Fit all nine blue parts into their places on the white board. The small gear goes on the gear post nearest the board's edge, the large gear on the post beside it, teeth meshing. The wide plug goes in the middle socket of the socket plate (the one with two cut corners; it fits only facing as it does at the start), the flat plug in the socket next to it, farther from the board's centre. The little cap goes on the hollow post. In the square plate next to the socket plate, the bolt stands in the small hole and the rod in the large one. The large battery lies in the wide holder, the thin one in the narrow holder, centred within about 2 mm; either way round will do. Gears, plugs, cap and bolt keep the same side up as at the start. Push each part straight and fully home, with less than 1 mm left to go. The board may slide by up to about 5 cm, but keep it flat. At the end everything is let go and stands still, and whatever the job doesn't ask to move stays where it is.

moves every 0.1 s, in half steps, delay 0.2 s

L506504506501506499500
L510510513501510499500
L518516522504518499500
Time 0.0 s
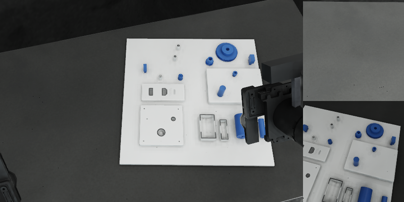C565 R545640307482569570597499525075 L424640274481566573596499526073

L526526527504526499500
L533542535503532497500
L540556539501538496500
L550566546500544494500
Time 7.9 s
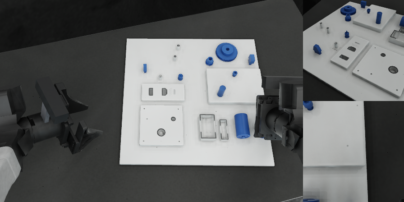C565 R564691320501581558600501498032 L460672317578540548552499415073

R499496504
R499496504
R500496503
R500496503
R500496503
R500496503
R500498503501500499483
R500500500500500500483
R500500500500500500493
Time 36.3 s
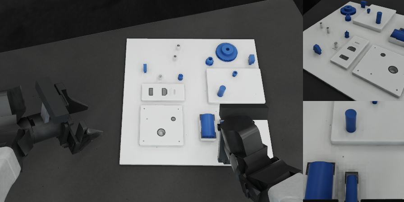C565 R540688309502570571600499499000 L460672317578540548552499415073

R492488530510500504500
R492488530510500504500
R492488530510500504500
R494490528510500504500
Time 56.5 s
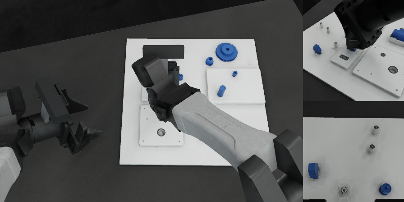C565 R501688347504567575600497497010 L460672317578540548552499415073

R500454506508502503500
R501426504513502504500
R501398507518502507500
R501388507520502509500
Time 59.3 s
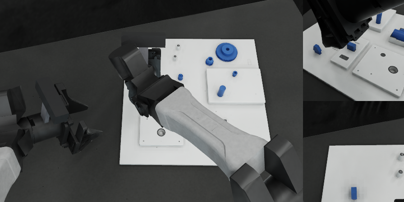C565 R488676351499559581600503500028 L460672317578540548552499415073

hold
hold
R500504514
R501506530
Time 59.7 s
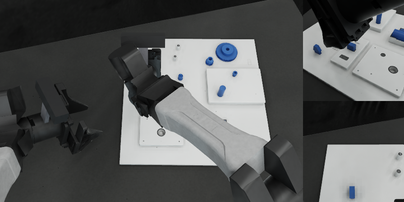C565 R489676351500559581600501500028 L460672317578540548552499415073

R499510545
R499510554
R505514559497498503500
R506518555
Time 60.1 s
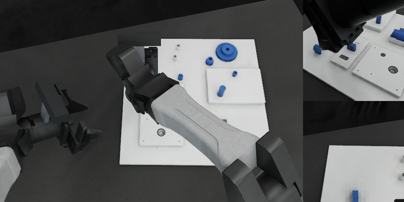C565 R487679355500559581600499500028 L460672317578540548552499415073

R505518543497496503500
R501520527496494501500
R495518518497494503500
R493512515497494506500
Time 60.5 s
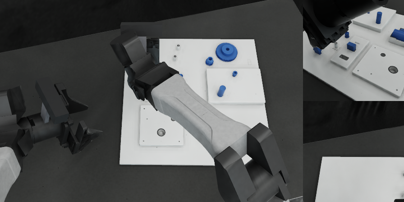C565 R489682363502559581600499499028 L460672317578540548552499415073

R494510514498496507500
R496508513500496506500
R497506514500496506500
R495506515501496507500
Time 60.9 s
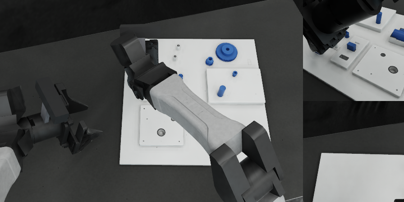C565 R488686364501560580600498500028 L460672317578540548552499415073

R495506515503498509500
R495502515503498509500
R494498517504498510500
R494498517504498510500
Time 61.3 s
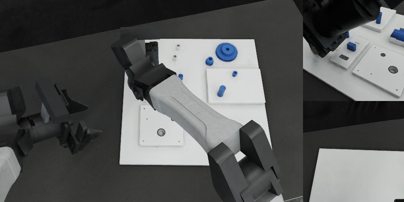C565 R489688364502561579600496501028 L460672317578540548552499415073

R494496517504498510500
R494496517504498510500
R494494517504498510500
R494494517504498510500
R494494514504498510500
R494494511504498507500
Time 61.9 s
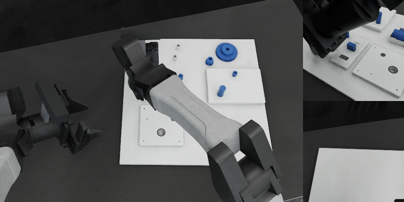C565 R489689364501561579600497501028 L460672317578540548552499415073

R493496504
R494500500
R499502496
R500504494
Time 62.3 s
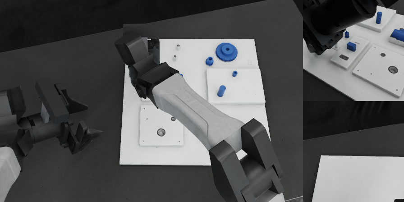C565 R488688366498559581600501502028 L460672317578540548552499415073

R500504494
R500504494
R500504494
R500504494
R503504494
R501504496
R503500497
R501496499
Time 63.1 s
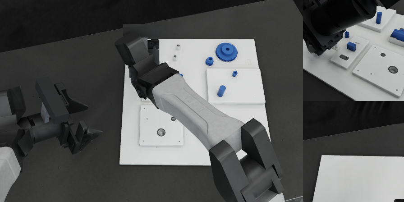C565 R488688366498559580600501502028 L460672317578540548552499415073

hold
R500498500500500500482
R499498501500500500482
R499498501500500500493
hold
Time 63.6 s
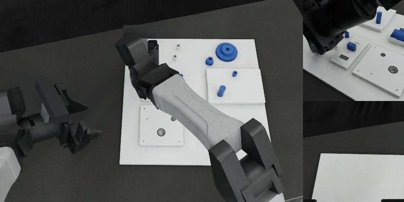C565 R488689366498560580600501502012 L460672317578540548552499415073

R500498503500500500492
R500498503500500500492
R499498501500500500494
R499498501500500500494
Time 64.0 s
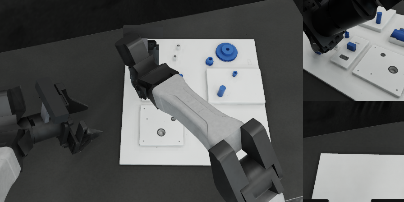C565 R488689366498560580600501502007 L460672317578540548552499415073

R499498501500500500494
R499470504504500504494
R496440507508500506494
R494408508514500509494
R491374508518500513494
R493354510521500516494
R493340510525500517494
R494358508521500516494
R496388482511500517494
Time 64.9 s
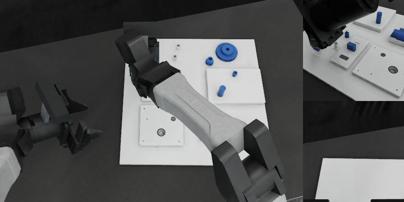C565 R488683366497558582600502502007 L460672317578540548552499415073

R501416455500500520494
R501440424488500525494
R500454405481502529494
R494462422484500527494
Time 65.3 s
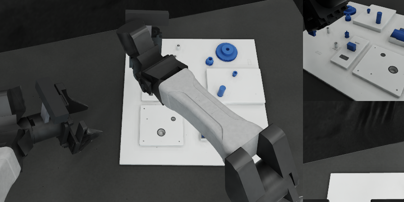C565 R488672364494555584600508501007 L460672317578540548552499415073

R491474428485500525494
R496486429484500524494
R511502445487500518494
R518502466493500515494
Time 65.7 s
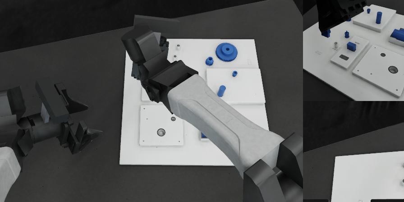C565 R489671354490561579598518499007 L460672317578540548552499415073

R516510485497500511494
R510514496503500511494
R508498506505502511494
R506498509507502510494
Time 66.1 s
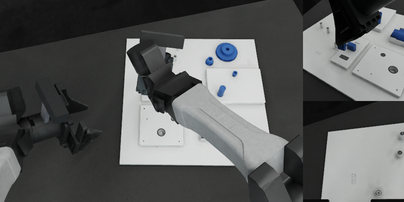C565 R491678347488568573598519498007 L460672317578540548552499415073

R503498511507502510494
R500506508506502509494
R503512506503502506494
R503516506503502506494
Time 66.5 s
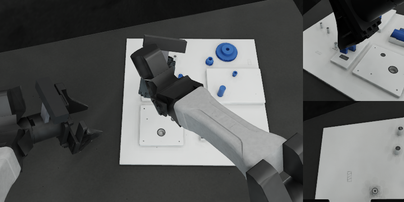C565 R492681347488568573598520498007 L460672317578540548552499415073

R504522504
R506528503499502504494
R506530503
R506530503
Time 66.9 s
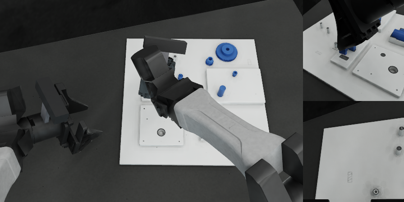C565 R492682347487567573598520498007 L460672317578540548552499415073

R504528504
R503524503
R503520503
R504518501
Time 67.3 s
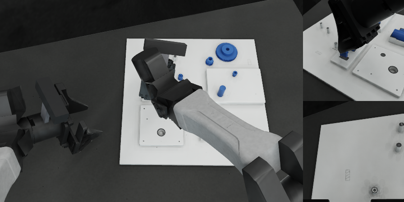C565 R492684347488567573598520498007 L460672317578540548552499415073

R504518501
R506518500
R506514500
R501508501
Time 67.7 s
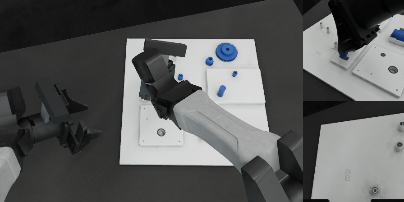C565 R492685347487567573598521498007 L460672317578540548552499415073

hold
hold
hold
hold
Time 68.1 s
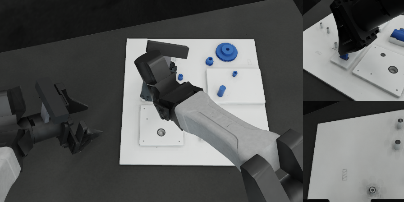C565 R492687347487567573597522497007 L460672317578540548552499415073

hold
R501504499490496498494
R503506500482494498494
R507506502482496498494
R513506499485496495494
R511508497490498496494
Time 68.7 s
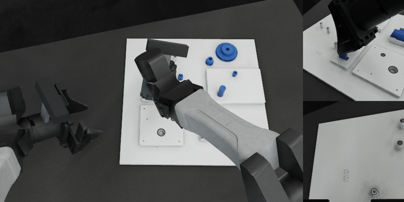C565 R492687348486569571597523498007 L460672317578540548552499415073

R514508500492498494494
R517508500492500494494
R518510502493500493494
R517510500497500486494
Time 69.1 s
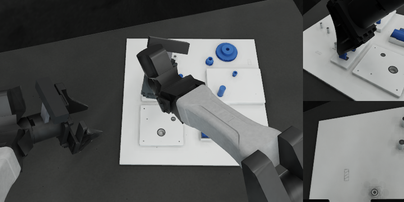C565 R492687348484571569597524498007 L460672317578540548552499415073

R516510499502502479494
R516510499506502472494
R516510499509502466494
R518512502512502463494
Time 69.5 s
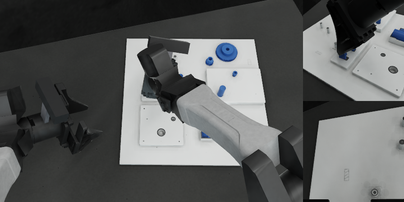C565 R492687348484571569597524498007 L460672317578540548552499415073

R516512502510502465494
R516512502510502465494
R514514500509502466494
R514514500506502472494
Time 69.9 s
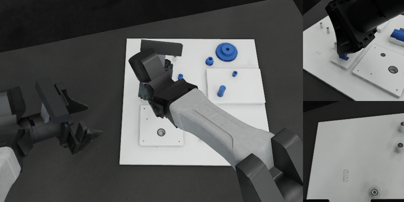C565 R492687348491568573599514499007 L460672317578540548552499415073

R511516500502502476494
R508518500499500482494
R507520499499500484494
R506520497496498487494
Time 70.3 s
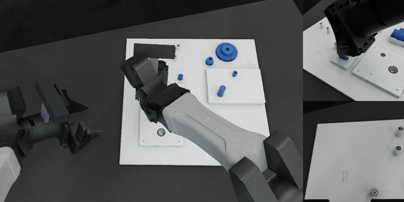C565 R492687348497565576600507498007 L460672317578540548552499415073

R506520497496498487494
R506520497496498487494
R506520497496498487494
R506518497496498487494
R506518497496498490494
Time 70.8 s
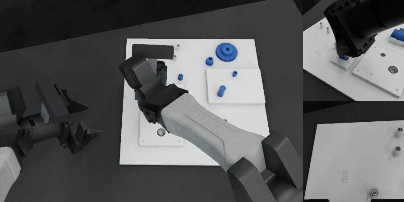C565 R492687348498564577600505498007 L460672317578540548552499415073

R506518497494498491494
R506518497496498493494
R506518497496498493494
R506518497496498493494
R506518497494500494494
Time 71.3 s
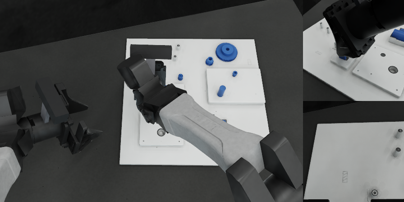C565 R491687348499564577600504498007 L460672317578540548552499415073

R506518497494500494494
R506518497494500494494
R506518497496500496494
R506518497496500496494
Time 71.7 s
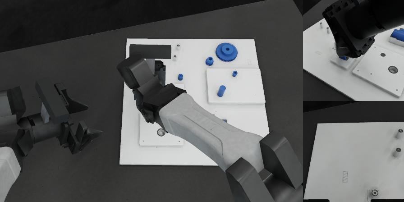C565 R491687348499564577600503499007 L460672317578540548552499415073

R501484501501500501494
R496450507508500506494
R496422507513500510494
R494392508517500514494
R494372508521500516494
R493352510524500519494
R491376506512500521494
R490408504502500523494
R492432500498498518494
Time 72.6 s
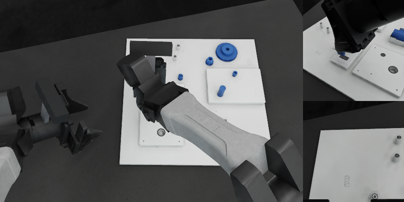C565 R491682348498562578600505499007 L460672317578540548552499415073

R494450497493500518494
R493460496490500515494
R492464497488500517494
R490472498490500515494
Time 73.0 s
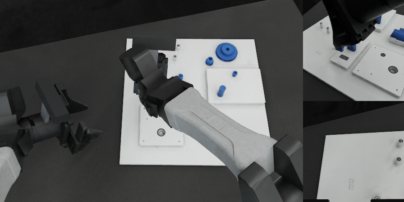C565 R490679348494564576599510499007 L460672317578540548552499415073

R496480496491500511494
R497490491487500510494
R496490493486500511494
R493484496487500513494
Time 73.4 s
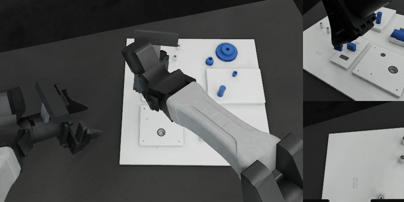C565 R489679348491568573599515499007 L460672317578540548552499415073

R494478497490500513494
R494472497490502513494
R494468497494502511494
R496466499498502510494
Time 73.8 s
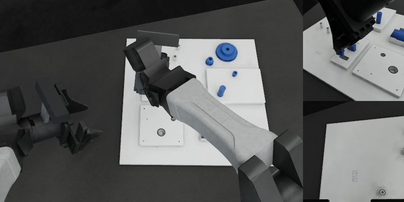C565 R489681348488572568599517499007 L460672317578540548552499415073

R497468497500502508494
R499468499501502507494
R500468500500502506494
R500468500
